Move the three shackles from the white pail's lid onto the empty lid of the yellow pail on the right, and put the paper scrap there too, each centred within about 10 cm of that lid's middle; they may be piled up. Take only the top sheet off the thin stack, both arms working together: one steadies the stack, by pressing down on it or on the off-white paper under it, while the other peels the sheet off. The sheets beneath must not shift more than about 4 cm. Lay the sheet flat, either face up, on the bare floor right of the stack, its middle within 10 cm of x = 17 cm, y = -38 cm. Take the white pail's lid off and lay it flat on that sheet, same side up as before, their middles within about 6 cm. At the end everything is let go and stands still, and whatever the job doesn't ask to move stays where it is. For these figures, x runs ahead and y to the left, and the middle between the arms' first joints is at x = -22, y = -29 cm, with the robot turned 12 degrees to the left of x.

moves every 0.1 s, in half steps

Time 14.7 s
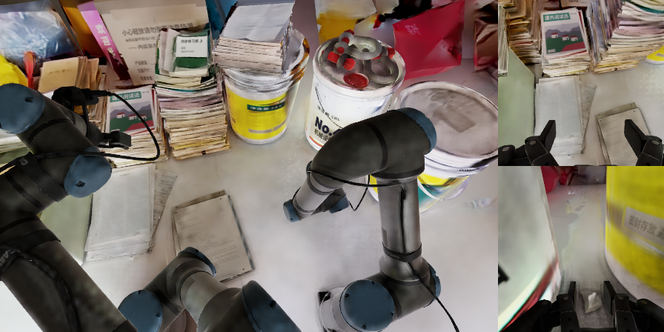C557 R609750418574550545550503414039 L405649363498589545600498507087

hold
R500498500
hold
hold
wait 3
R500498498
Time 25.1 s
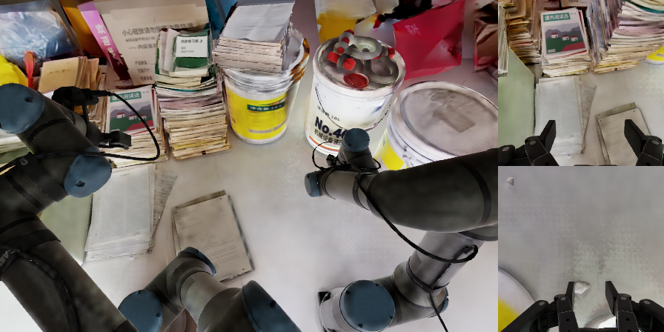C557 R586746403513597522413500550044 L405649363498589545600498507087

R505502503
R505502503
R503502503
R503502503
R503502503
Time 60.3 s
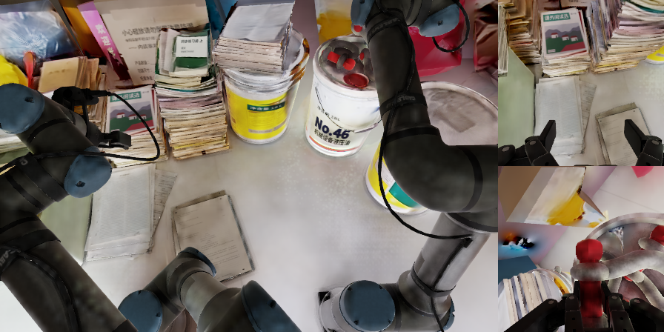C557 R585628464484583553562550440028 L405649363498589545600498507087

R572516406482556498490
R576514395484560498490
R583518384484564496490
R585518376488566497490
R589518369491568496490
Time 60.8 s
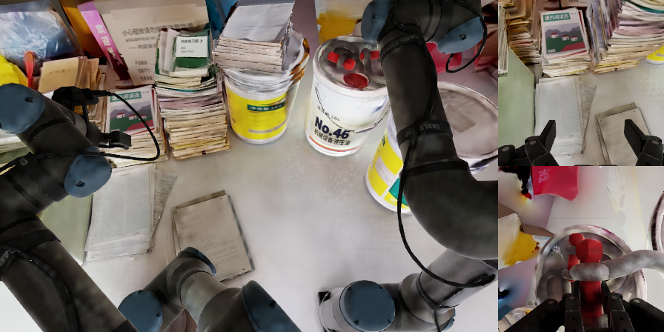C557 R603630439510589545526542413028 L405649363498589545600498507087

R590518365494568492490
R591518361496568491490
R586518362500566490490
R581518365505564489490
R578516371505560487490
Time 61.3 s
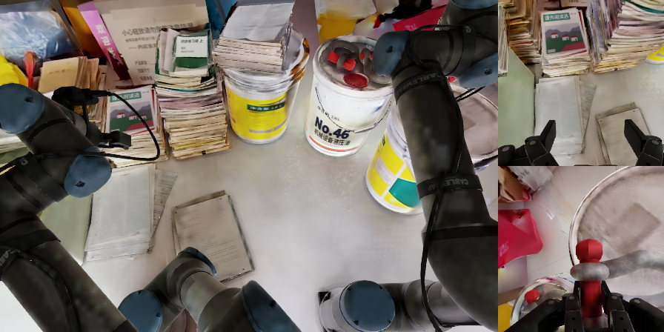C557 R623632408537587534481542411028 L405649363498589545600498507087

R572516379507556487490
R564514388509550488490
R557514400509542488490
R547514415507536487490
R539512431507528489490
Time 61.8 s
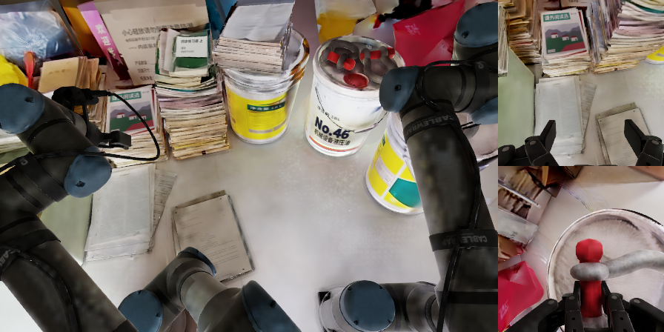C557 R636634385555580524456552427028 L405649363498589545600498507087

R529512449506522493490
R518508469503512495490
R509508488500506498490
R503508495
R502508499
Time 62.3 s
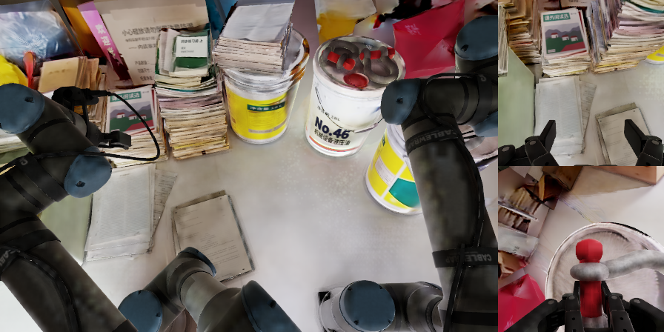C557 R638634380558578522452555432028 L405649363498589545600498507087

R502506499
R502506499
R502506499
R502506500
R502504500
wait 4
R499510496496500501490
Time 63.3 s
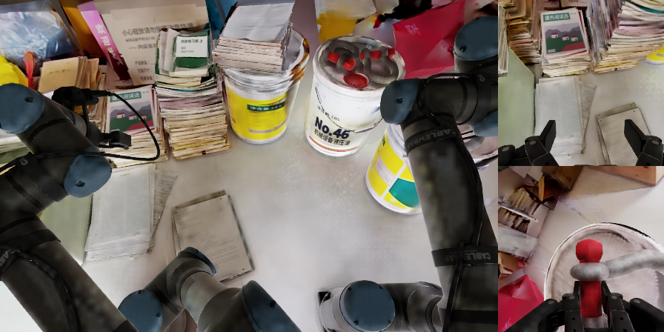C557 R639635380558578521452554431028 L405649363498589545600498507087

R498518491493500503490
R501528496486500509490
R503528505482500514490
R506528510477500517490
R504526509477500517490
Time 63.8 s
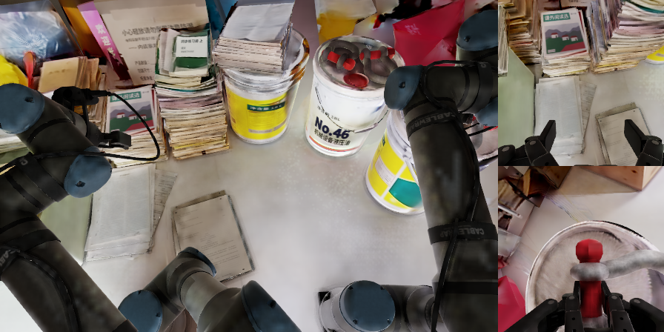C557 R639642380551585510448541425028 L405649363498589545600498507087

R503518507483500512490
R501518506483500512490
R501522504480500514490
R503518505485500513490
R501518504484500515490
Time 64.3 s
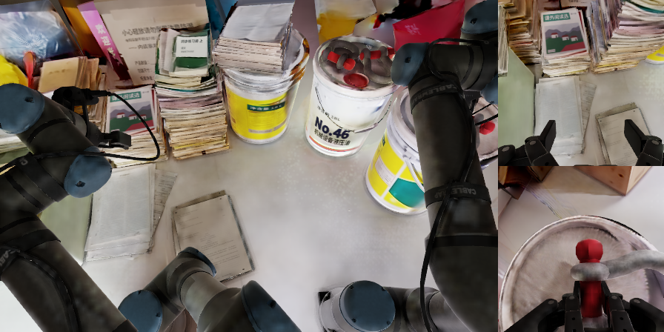C557 R640647381542591497445523420028 L405649363498589545600498507087

R499522504482500514490
R499518504483500512490
R500516502485500511490
R500516502485500513490
R500520502483500512490
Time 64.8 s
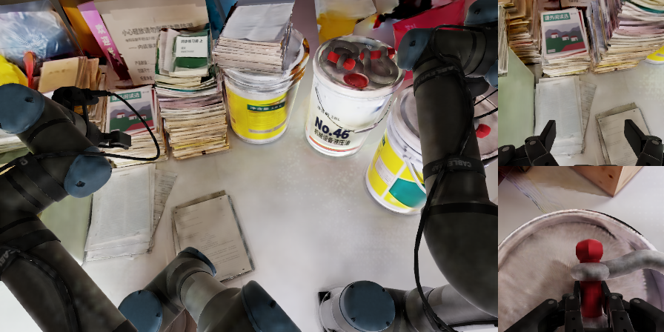C557 R640652381533593484443506418028 L405649363498589545600498507087

R498518501486500509490
R498508501493500504515
R498502501499500504515
R500496502501500502515
R500498502502500500507
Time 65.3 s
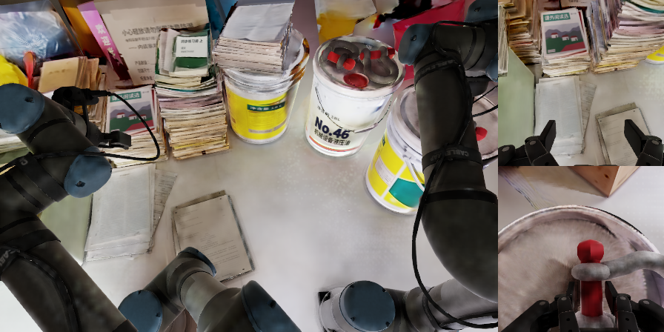C557 R640654381530593480443501418043 L405649363498589545600498507087

hold
hold
hold
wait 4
R490472506
R481442512
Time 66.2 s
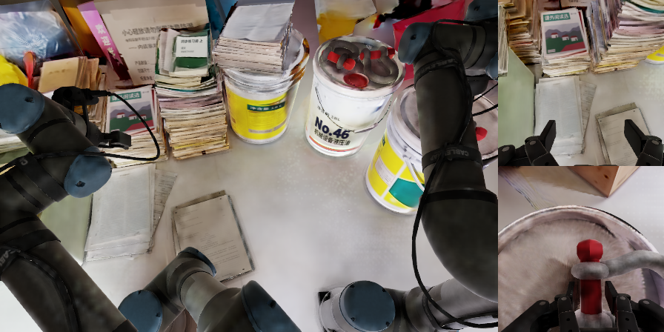C557 R639651381530593480443501418043 L405649363498589545600498507087

R473414520
R473410520
R482440514
R492474506
hold
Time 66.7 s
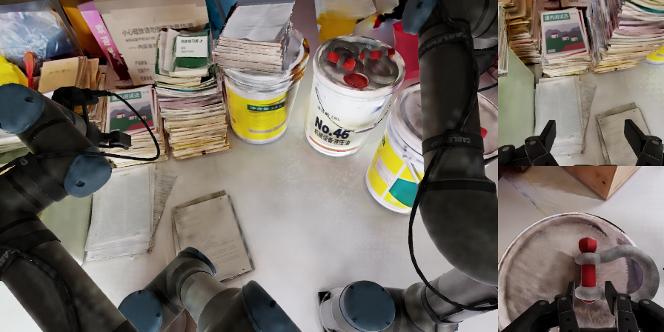C557 R635638384530593480443501418043 L405649363498589545600498507087

hold
R480500540507502504500
R420506637524504512500
R334512757544506523500
R364508700535504519500
R316508721537502525500
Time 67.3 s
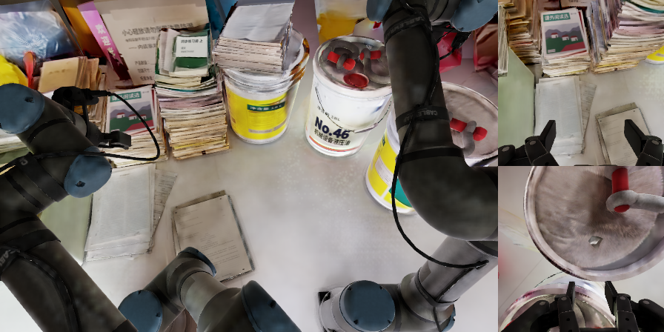C557 R612640419519598500440511421043 L405649363498589545600498507087

R266506732541500534500
R291504703536500529500
R319502646527500527500
R371498595516500520500
R391498577512498517500
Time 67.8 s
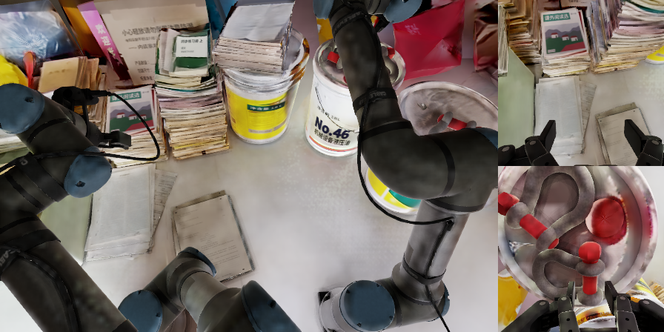C557 R569642457497598522437515424043 L405649363498589545600498507087

R473498518
hold
hold
hold
hold
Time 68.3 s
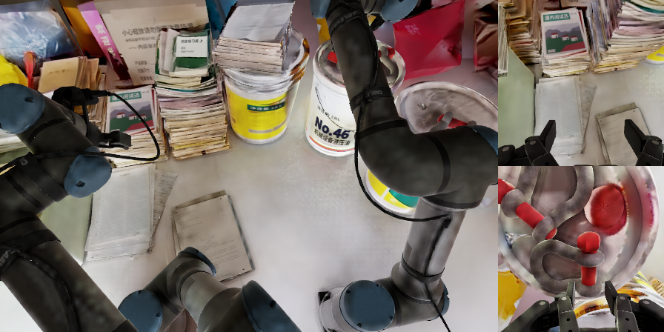C557 R567641458496597523437515424043 L405649363498589545600498507087

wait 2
R501512502
R501524502
R503534503
R502522500
R502520500
R502524500
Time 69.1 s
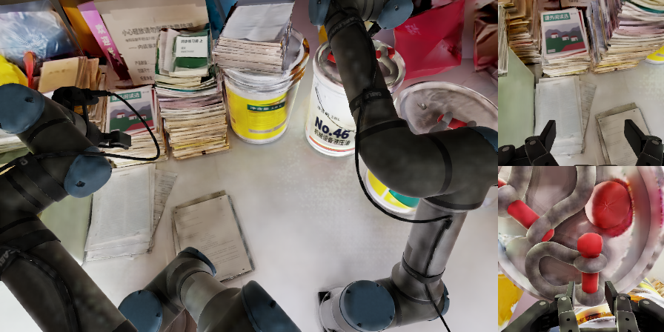C557 R568647459496597523437515424043 L405649363498589545600498507087

R502532500
R502522500
R500520502
R499524504
R499532504
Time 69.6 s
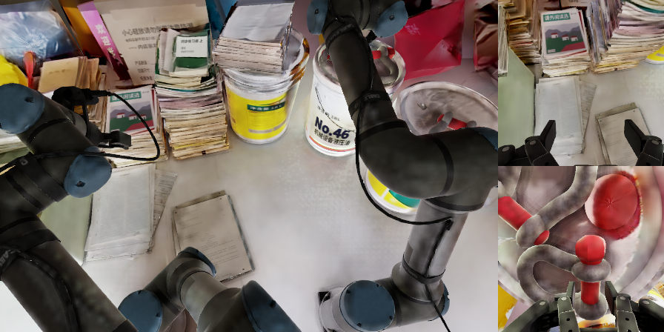C557 R568653460496597523437515424043 L405649363498589545600498507087

R499534506
R499528504
R499524504
R500518502500500500460
R500510500500500500460
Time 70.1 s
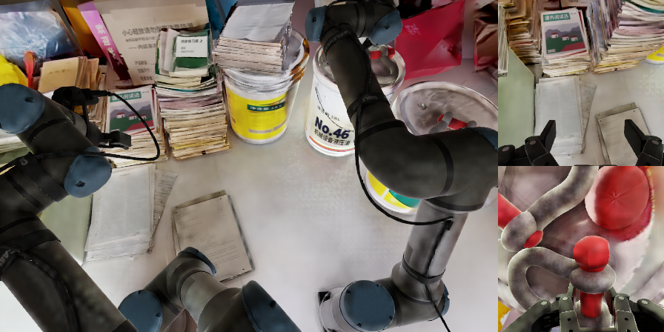C557 R568658461496597523437516424033 L405649363498589545600498507087

R500504500500500500460
R500502498500500500475
R500502498500500500475
R500502498500500500475
hold
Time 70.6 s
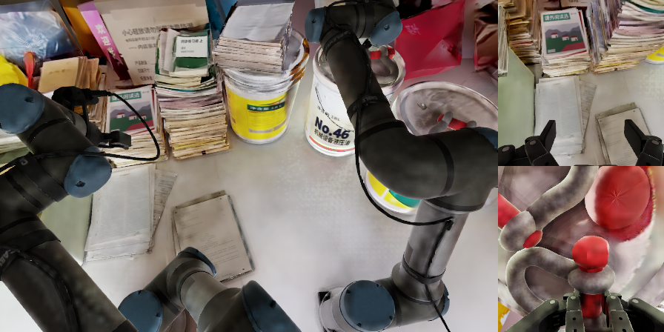C557 R568658461496597523437516424026 L405649363498589545600498507087

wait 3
R500498498
R501496496500500502490
R499488494499498506490
R500482492498498510490
R498474491499500512490
R497468493501500513490
R496462491501500515490
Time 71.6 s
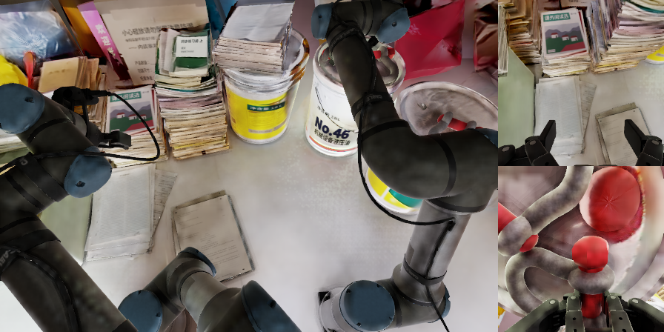C557 R567656459489597521437509423025 L405649363498589545600498507087

R496452489502498517490
R496450489502500519490
R497450487501498521490
R497446487501498521490
R497448485501498521490
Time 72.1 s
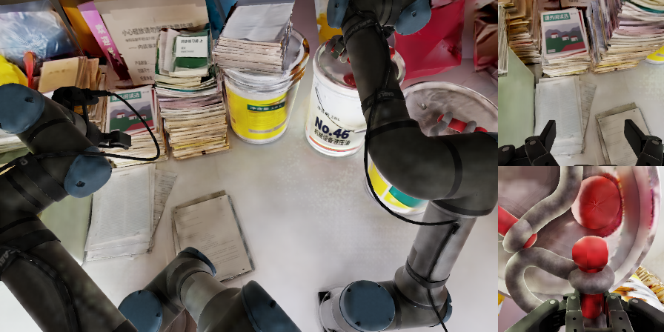C557 R567647456474595520437499422025 L405649363498589545600498507087

R495448486501498521490
R495448486501496523490
R495446486501496523490
R495450485499496522490
R495454486500496518490
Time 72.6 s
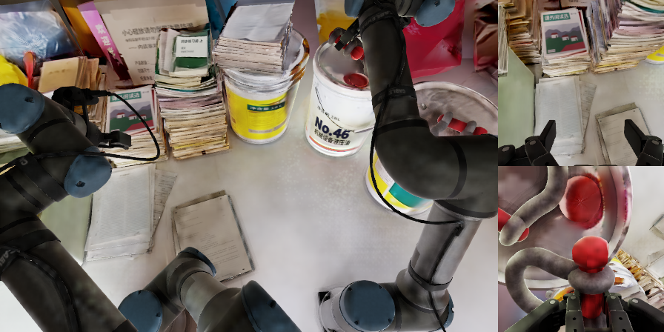C557 R566637452458589517440487421025 L405649363498589545600498507087

R496456489502496517490
R498464491503498513490
R497470493502498511490
R497478495501498506490
R498484500
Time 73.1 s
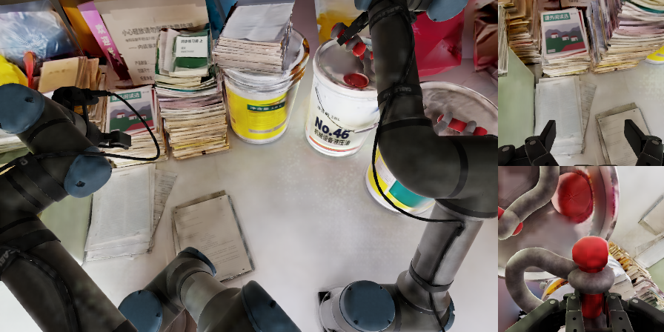C557 R565632451450585516443482420025 L405649363498589545600498507087

R500492500
R500490502
R498490501
R498490501
hold
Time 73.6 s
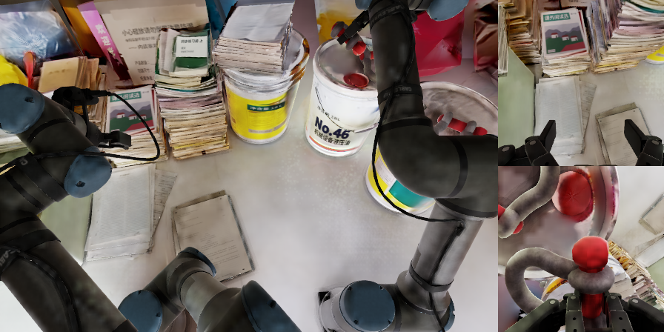C557 R565632451450585516443482420025 L405649363498589545600498507087

hold
R507498497500504500490
R526498494499512498490
R555500486497524495490
R585502479494538492490
R608502470492550490490
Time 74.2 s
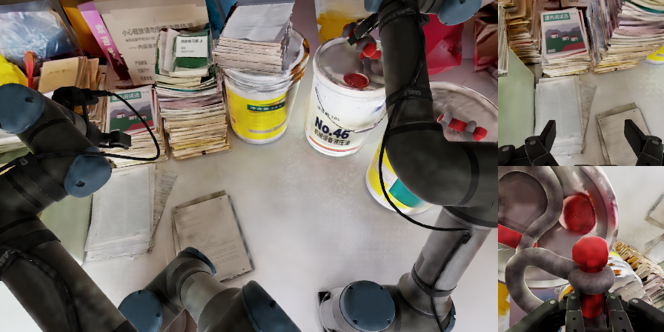C557 R576631448456587522430482431025 L405649363498589545600498507087

R629500461492560490490
R646500448492568490490
R657500437494576492490
R664500426496582493490
R664500414499586494490
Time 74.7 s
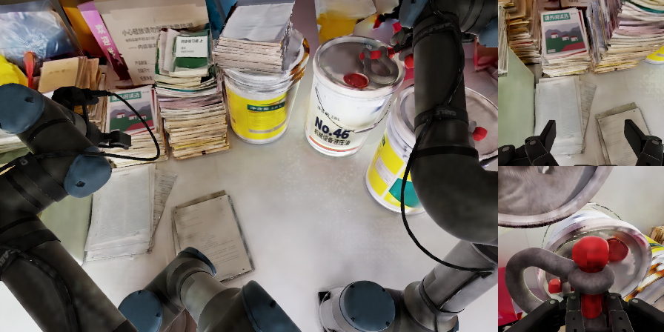C557 R610631435479591537403485482025 L405649363498589545600498507087

R664498405501588494490
R656498399505588497490
R646498395507584497490
R633500392511580498490
R617498396511572498490
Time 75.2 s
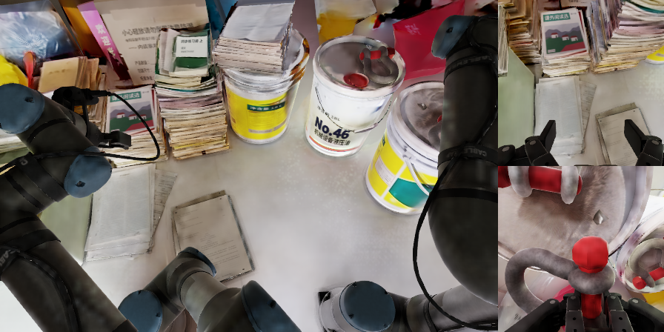C557 R643630412510588546412486545025 L405649363498589545600498507087

R599500404513564499490
R579500420511552498490
R556502437509540498490
R536500461506524499490
R517502481502510500490
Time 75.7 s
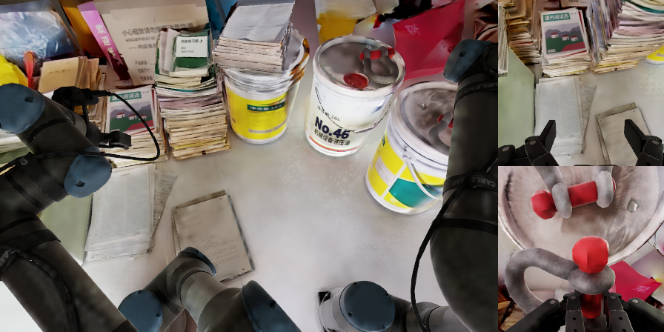C557 R657629397526585546431482571025 L405649363498589545600498507087

R505502495
R500504500
hold
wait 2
R502512500497500503490
R500524500494500507490
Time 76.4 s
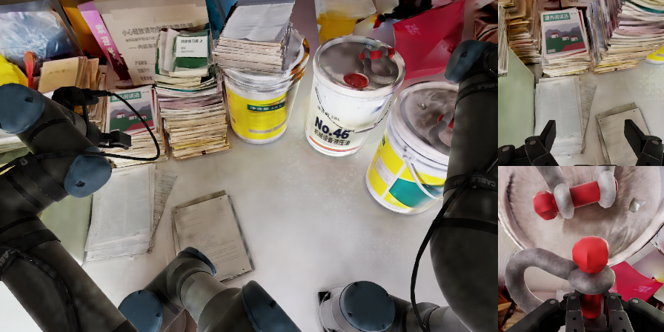C557 R657631397524586545432482571025 L405649363498589545600498507087

R500528498492500508490
R499528498492500508490
R500528498491500510490
R499534498491500512490
R500524498494500509490
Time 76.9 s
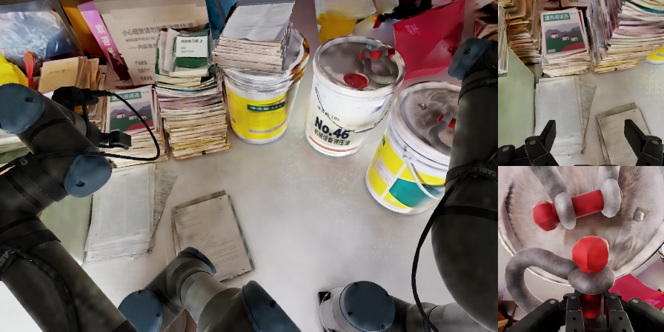C557 R657637397518590539433482572025 L405649363498589545600498507087

R498524501485502503490
R495526503478504497490
R495520503481504495490
R495522503481504495490
R497524503477504494490
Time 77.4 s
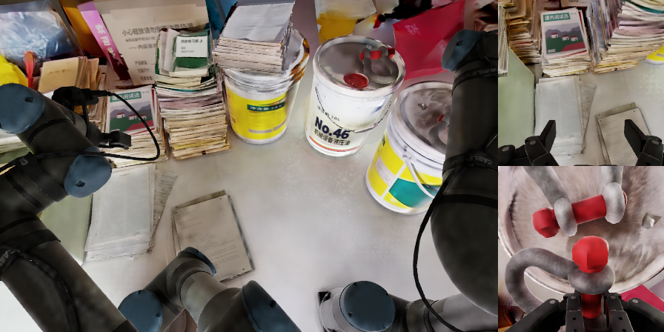C557 R656642397520595526435493576025 L405649363498589545600498507087

R495524505477502494490
R496524501475502492490
R496524501473502492490
R498522501477502493490
R500522500477502493490
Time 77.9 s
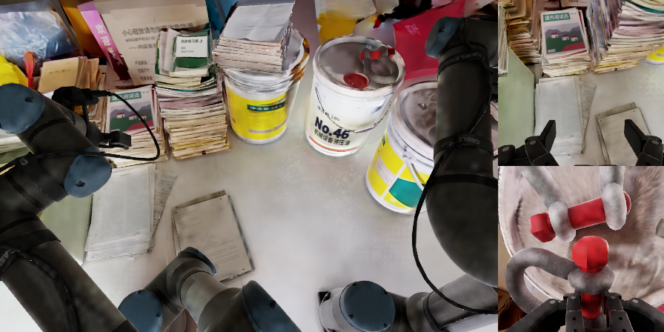C557 R655647398526596507436512576025 L405649363498589545600498507087

R498526500473502492490
R498522500477502494490
R500522498481500493490
R501522496480500489490
R500526498478500487490
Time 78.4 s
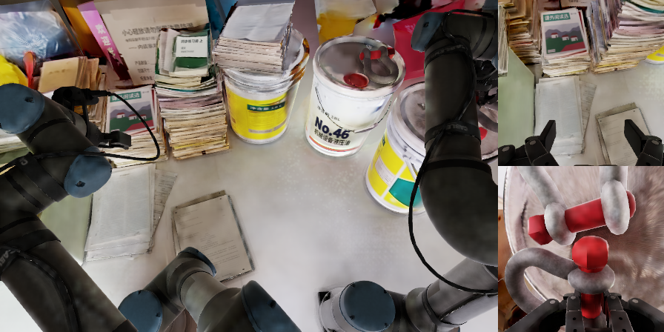C557 R655653398532594490438529573025 L405649363498589545600498507087

R500522498482500490490
R503514497491500496517
R500506498495500497517
R500500498500500500517
R500502498500500500510
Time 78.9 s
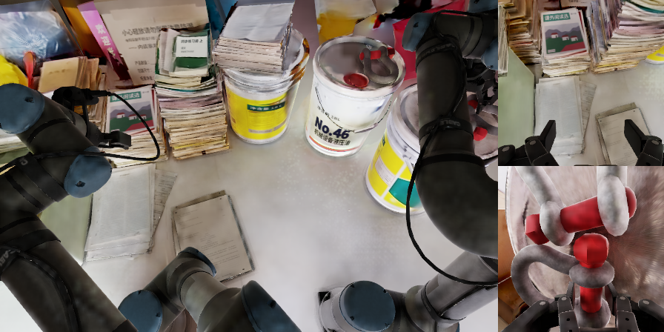C557 R655654398536592486439535572042 L405649363498589545600498507087

R499504496
R501506496
R499506496
R500504498
R500504498
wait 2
R486470505
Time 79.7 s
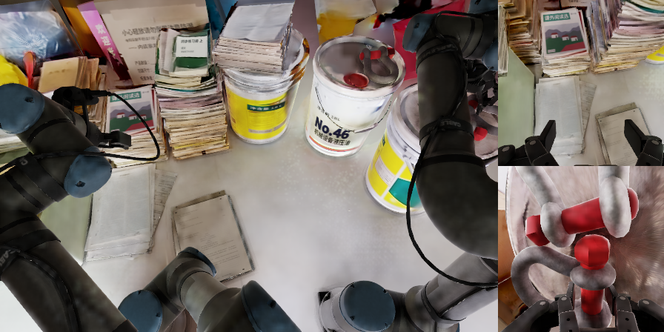C557 R655654397536592485439535571042 L405649363498589545600498507087

R475438510
R461406526502504500500
R457402533506506501500
R451412550513510505500
R449424558517512506500
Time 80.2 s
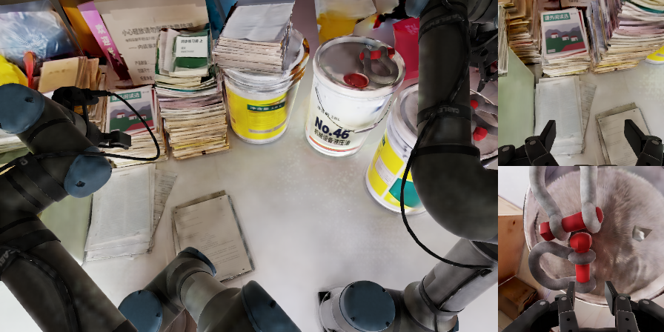C557 R646636404533594488442531575042 L405649363498589545600498507087

R465456543513510505500
R485480519506504501500
hold
hold
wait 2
R491502512504504501500
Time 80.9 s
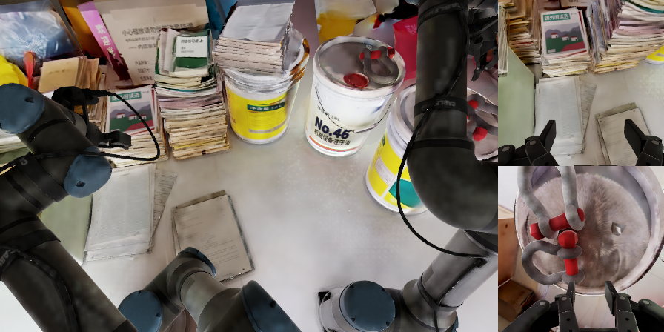C557 R643632408531594490444527578042 L405649363498589545600498507087

R470512546515512506500
R439524594529524515500
R408534638540534524500
R385538664544540531500
R369532672545542535500
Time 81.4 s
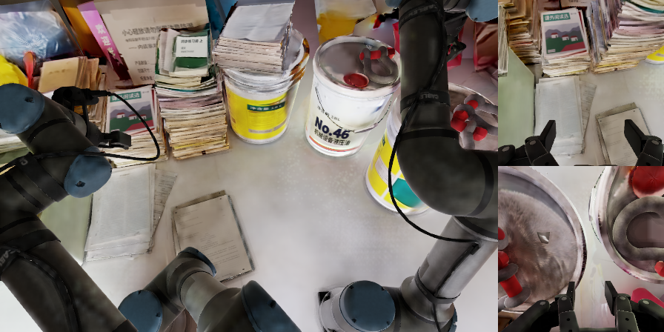C557 R626638433516598510462497592042 L405649363498589545600498507087

R365524663542540539500
R371516644536536539500
R395510613527528533500
R430504572515516522500
R468502531506506510500
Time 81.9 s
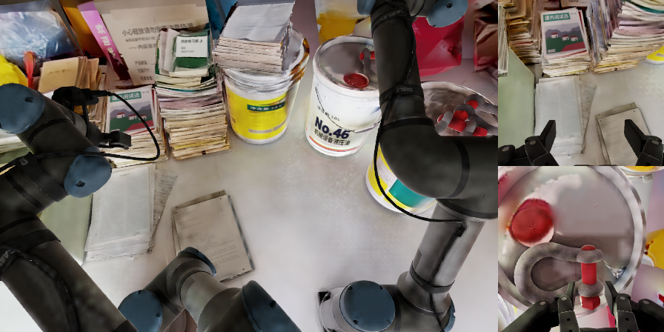C557 R603642459497595530487470595042 L405649363498589545600498507087

R491500510
hold
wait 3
R499510504500498500500
R499522506500496500500
R499532506500492500500
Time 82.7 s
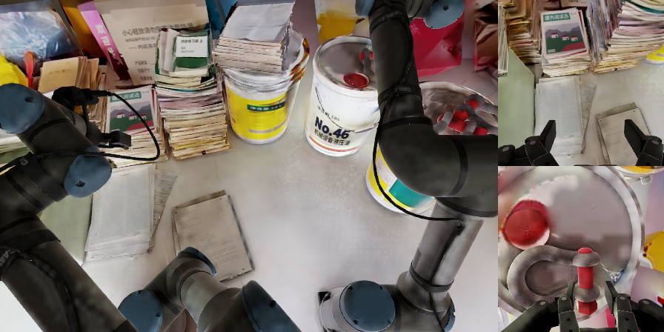C557 R602644461496595530486469594042 L405649363498589545600498507087

R499524504
R500522502500494500500
R499524504500496500500
R501534504500494500500
R501520502
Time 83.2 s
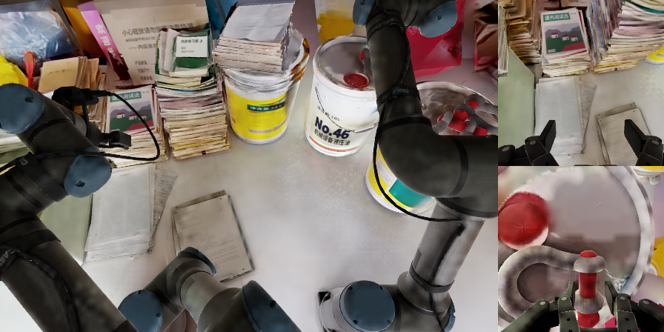C557 R602650462495595530482469593042 L405649363498589545600498507087

R500522502
R499522506
R498530508
R498530510
R497526505
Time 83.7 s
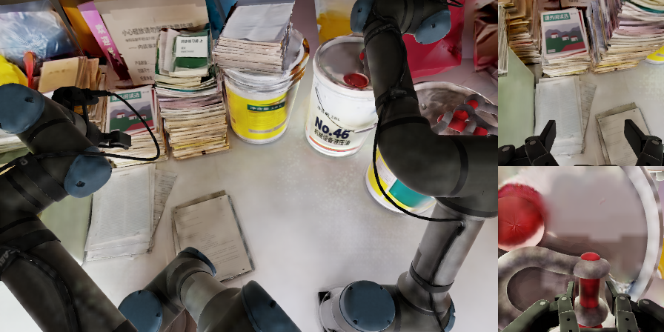C557 R602655464494595531482469593042 L405649363498589545600498507087

R497522503
R499520504
R499516504500500502460
R500510502500500500460
R500506498500500500460
